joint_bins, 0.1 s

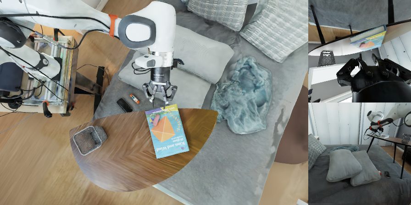R joints -1 47 -9 -57 -49 105 108, 763 -283 91, -1 -81 -58, 98 -13 16, 44. Camera 742 -342 622, 0 13 -99, 100 2 0

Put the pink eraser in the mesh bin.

126 129 128 127 128 130 126 127
